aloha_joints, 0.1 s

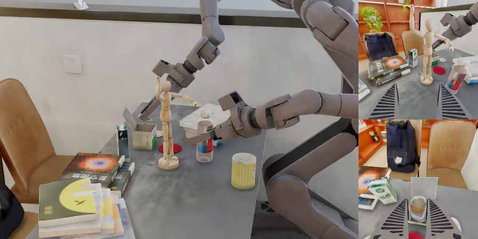R joints 53 -19 -132 -117 141 29 -60, 584 4 136, 68 3 -74, 2 -100 -3, 47. L joints 103 34 -49 -131 -32 26 -54, 373 315 185, 66 -56 -50, -64 -77 1, 99. Camera 363 1788 845, 5 -92 -38, -100 -5 0
[1.801, 0.586, -0.857, -2.287, -0.563, 0.460, -0.936, 0.83, 0.929, -0.331, -2.300, -2.047, 2.462, 0.507, -1.053, 0.39]

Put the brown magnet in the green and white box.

[1.801, 0.586, -0.857, -2.287, -0.563, 0.460, -0.936, 0.83, 0.935, -0.272, -2.377, -2.067, 2.437, 0.631, -1.059, 0.31]
